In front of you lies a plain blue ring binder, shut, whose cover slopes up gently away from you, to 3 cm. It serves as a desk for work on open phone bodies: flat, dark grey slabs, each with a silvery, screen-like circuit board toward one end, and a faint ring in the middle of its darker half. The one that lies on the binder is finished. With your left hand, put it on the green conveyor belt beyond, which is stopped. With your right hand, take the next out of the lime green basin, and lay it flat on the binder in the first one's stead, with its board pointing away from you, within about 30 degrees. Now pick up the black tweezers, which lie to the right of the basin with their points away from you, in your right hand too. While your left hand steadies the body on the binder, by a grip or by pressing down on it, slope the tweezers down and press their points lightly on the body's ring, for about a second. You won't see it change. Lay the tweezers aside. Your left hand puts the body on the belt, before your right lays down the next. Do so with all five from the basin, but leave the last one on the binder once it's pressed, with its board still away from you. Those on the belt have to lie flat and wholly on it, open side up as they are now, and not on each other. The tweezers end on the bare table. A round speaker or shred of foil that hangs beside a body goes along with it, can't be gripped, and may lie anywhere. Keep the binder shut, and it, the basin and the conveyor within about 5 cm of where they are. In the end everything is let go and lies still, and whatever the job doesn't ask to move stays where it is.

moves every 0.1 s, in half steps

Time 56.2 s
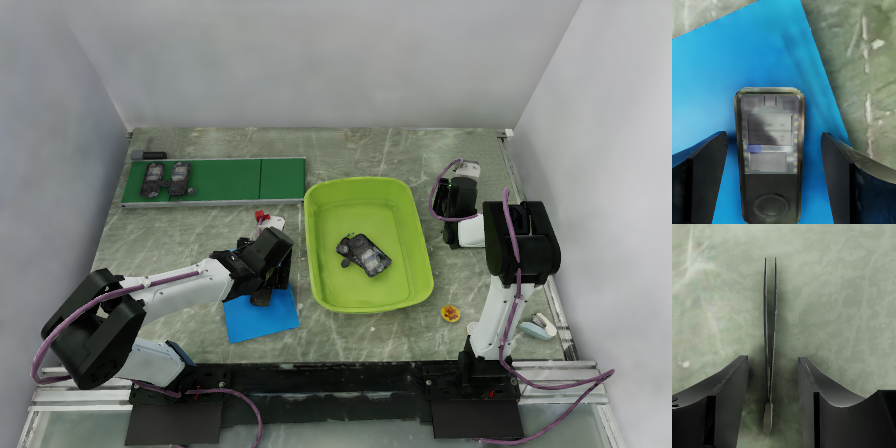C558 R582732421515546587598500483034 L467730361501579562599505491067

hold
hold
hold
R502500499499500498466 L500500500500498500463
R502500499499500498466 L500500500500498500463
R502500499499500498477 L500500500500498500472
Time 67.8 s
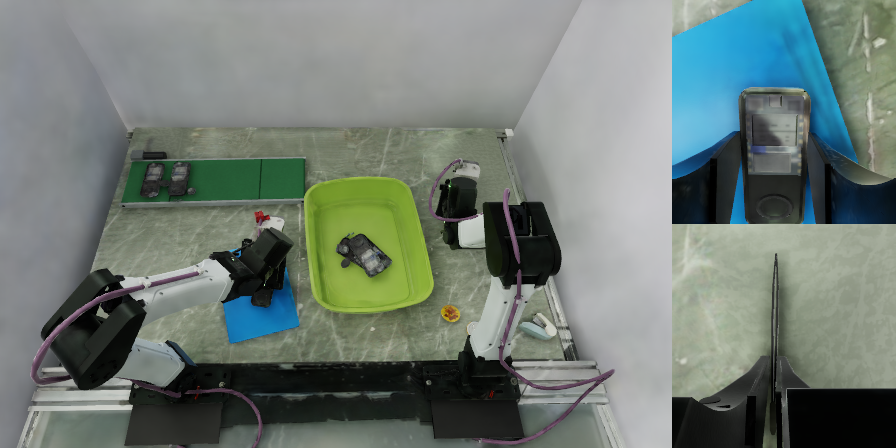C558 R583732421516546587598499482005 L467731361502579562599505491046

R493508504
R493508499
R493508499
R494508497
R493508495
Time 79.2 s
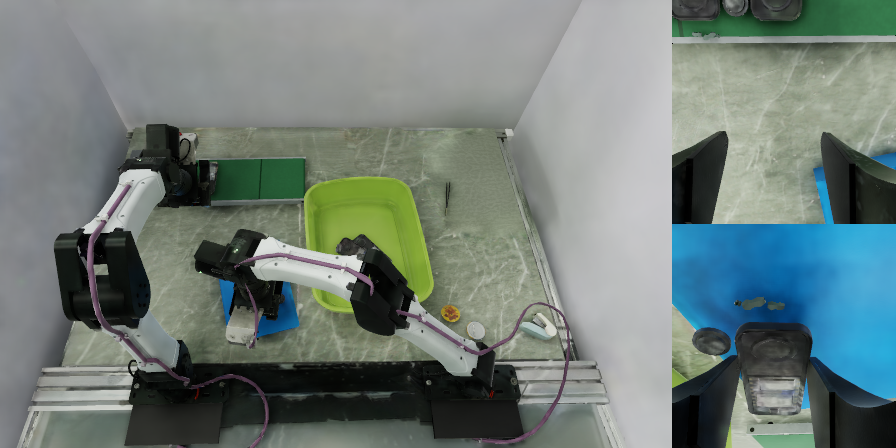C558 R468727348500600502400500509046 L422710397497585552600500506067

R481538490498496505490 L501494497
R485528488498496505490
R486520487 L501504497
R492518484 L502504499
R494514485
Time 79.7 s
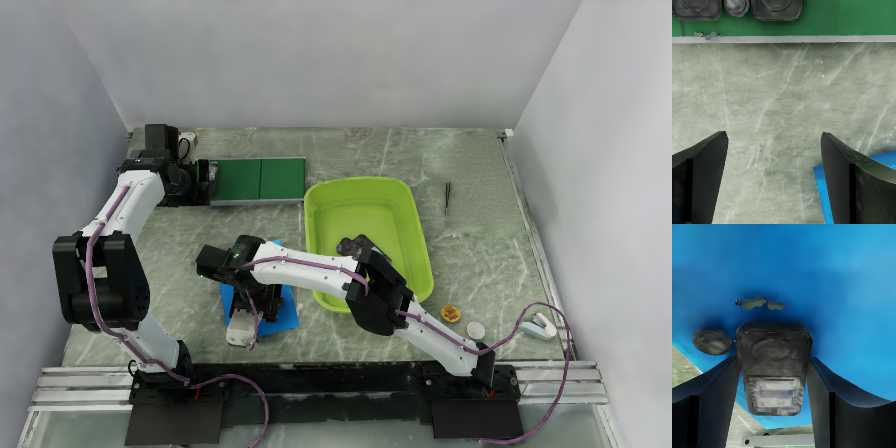C558 R467731348498600503400498509046 L422710397497585553600500506067

R494510485
R494508485
R494508485
R494506485497496499523
R494502485497496499523
R494502485497498499521
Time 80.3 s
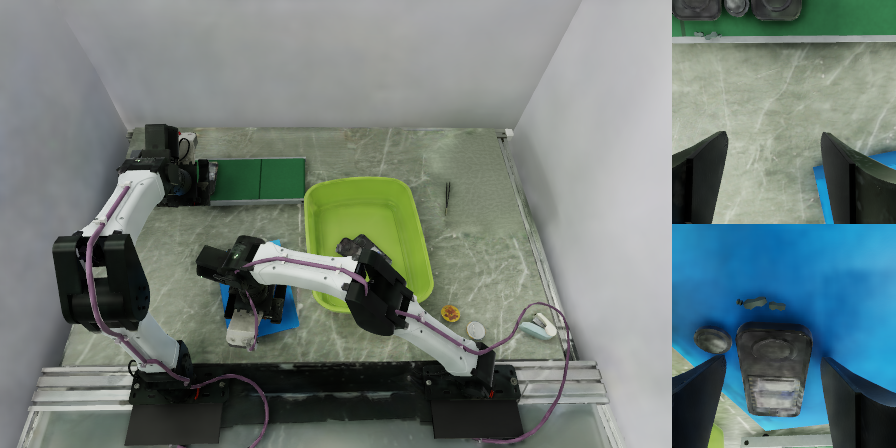C558 R467731348499600503400498508067 L422710397497585553600500506067

R495500487
R504468495502506499500
R515436503507514496500
R537396519520548499500
R561366536531584500500
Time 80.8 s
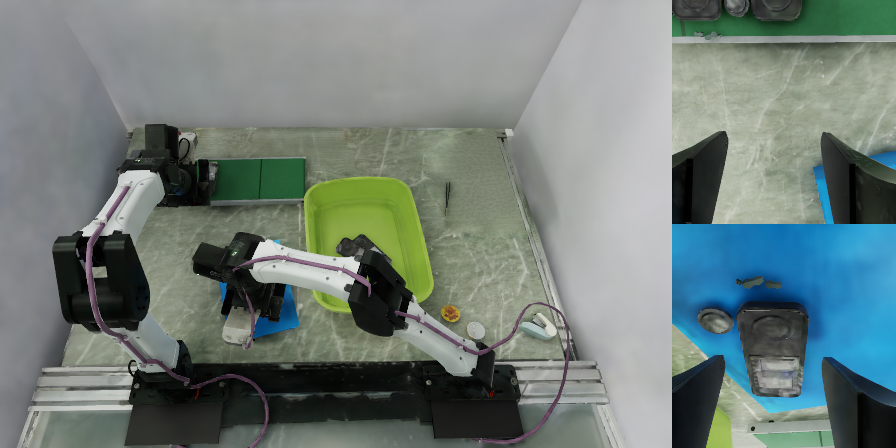C558 R466727348498600505401498512068 L422710397497585553600500506067

R589356546539616507500
R604340552548634514500
R604334566553642533500
R597328578557644549500
R611348598559640562500
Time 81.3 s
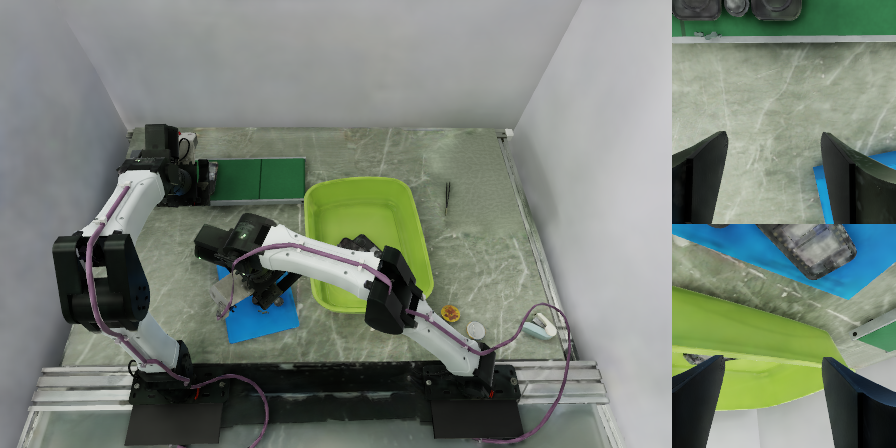C558 R480706357503595531436479574068 L422710397497585553600500506067

R631378610559636566500
R649420614556626565500
R642440618558618569500
R636450619559610575500
R629452620561604579500
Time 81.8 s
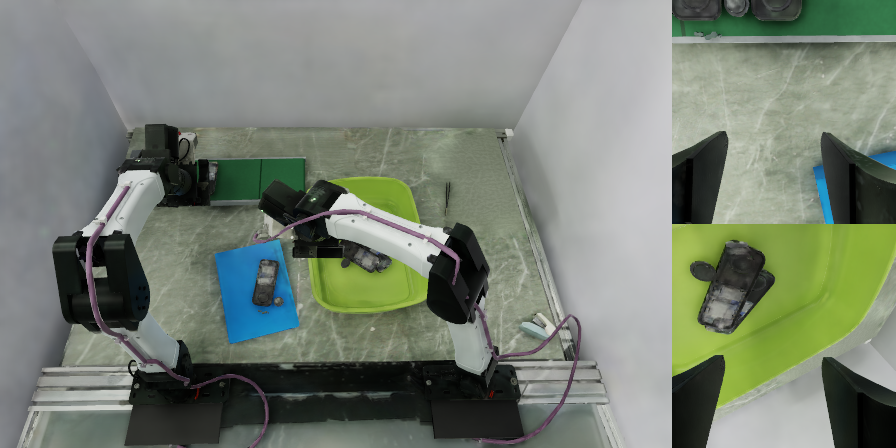C558 R511700375509585551506448585068 L422710397497585553600500506067

R624452618562598585500
R620448618562592590500
R616446620563586596500
R613444624564580598500
R613446624566574601500 L509490491506496503500
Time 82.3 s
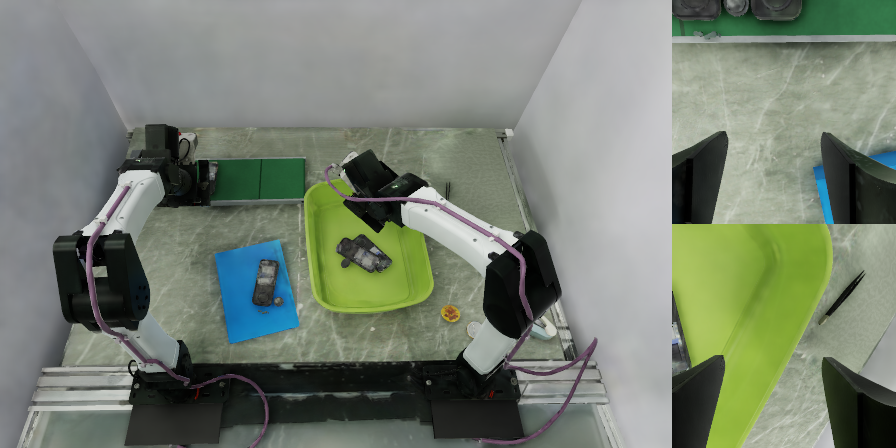C558 R540699393510573568569446548068 L422710397497585552600500506067

R613446624568570602500 L519482481512494505500
R616456620567564600500 L549486452514494506500
R618462619567560600500 L581484429521494505500
R613478615567548591466 L606486414524496503500
R610488612569540581466 L614494407525494501500
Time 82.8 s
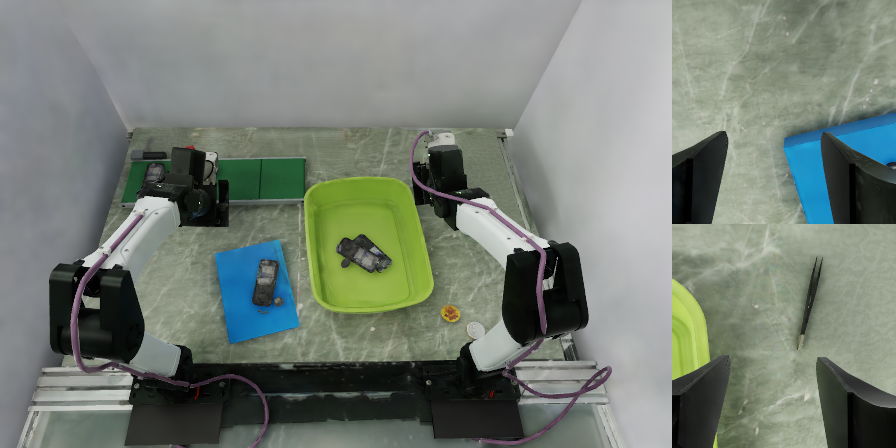C558 R569705410512557581598481499048 L436711383496583555600504502067

R585524596556526557474 L614514407522492500500
R563560582542514534500 L612532406520492499500
R537568559529506517500 L598548411516492501500
R522554547522502509500 L585558416512492501500
R518514543523504506500 L560542442512492498500
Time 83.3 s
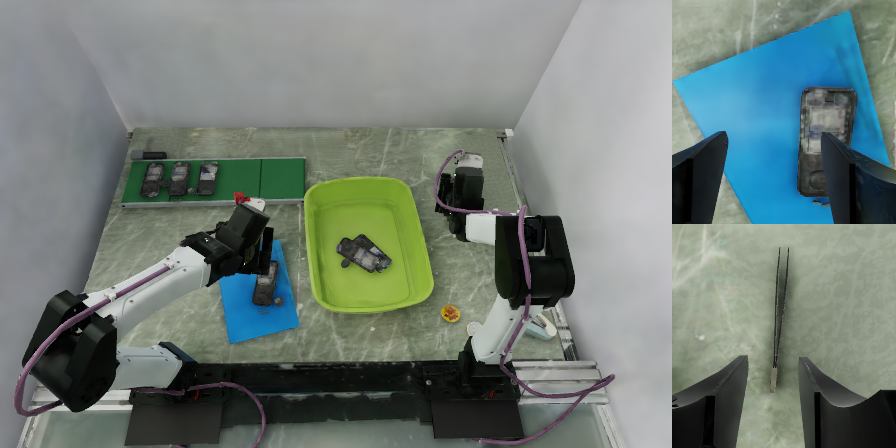C558 R582726417513554583599497487035 L459720362499581559599507492067

R517488541524504503500 L544526464512492496500
R519482533521506502500 L528508485511492494500
R517484525517506502500 L522502495508494494500
R512484519514506502500 L511502499506496495500
R511480517513504503500 L503504501505496497500
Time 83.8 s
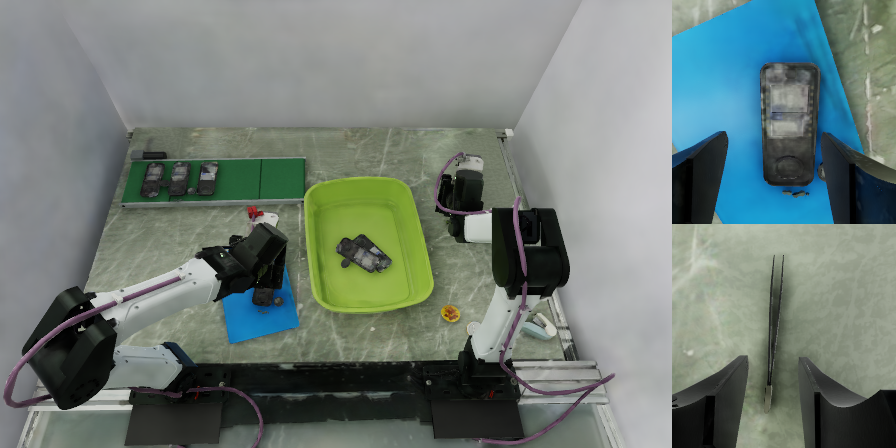C558 R583728419514551585599497486035 L465722358501580560599505491067

R508476516513504503500 L499504503504494498500
R508474516513504503500 L496504502504494498500
R508476516513504503500 L496504502504494498500
R508476516513504503500 L496502502504494500500
R508476516513504503500 L496502502
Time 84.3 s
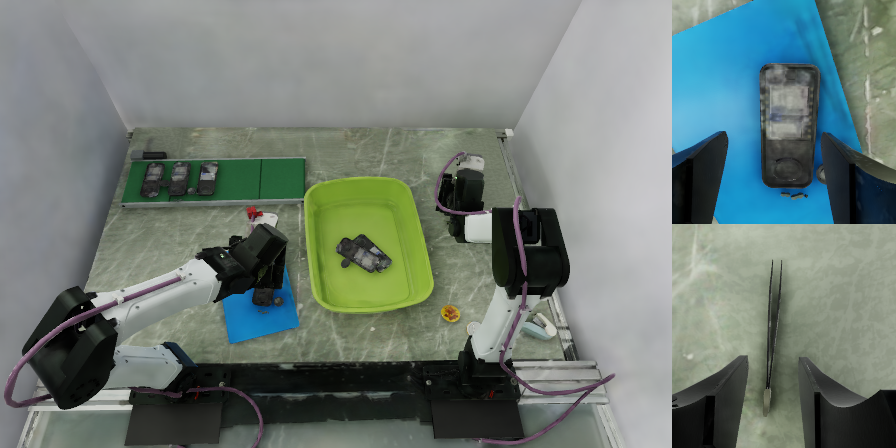C558 R583727420514550586599498486035 L465723358501580561600505492067

R505480513510504502500
R502488508506502503500
R500492504
R499496503
hold
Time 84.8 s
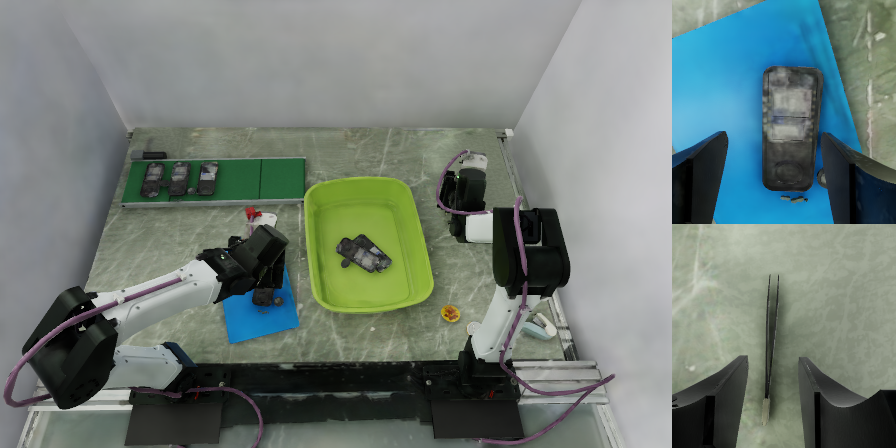C558 R584725421514546587599500484035 L464723359499578562600505495067

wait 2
R502508504504508498500 L515502512501506497500
R505518504505518497500 L529506526504508495500
R498532505505514497500 L530522527503508496500
R491544500499506498500 L524534526501508497500
R486542494 L515534515500508500500
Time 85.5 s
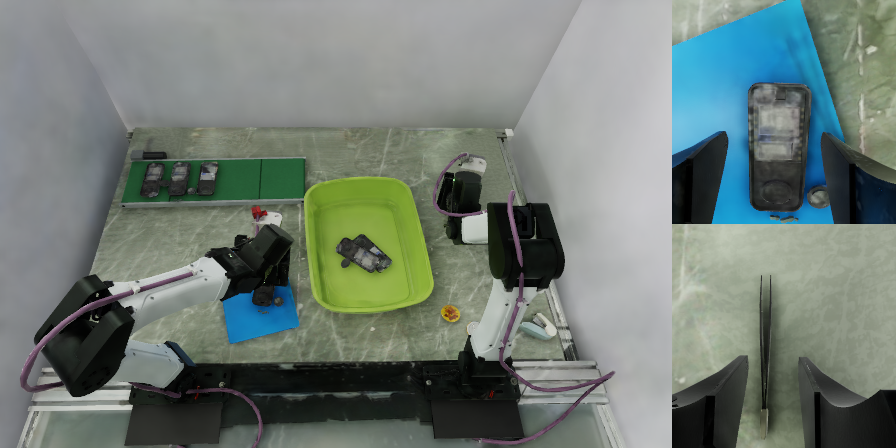C558 R585728423519545587598500479035 L467726361500578563600504494067

R487534493496498500500 L508530507498506501500
R489522492 L505520502498506501500
R490516494 L505512502
R490512494 L503508501
R490512494 L503506501
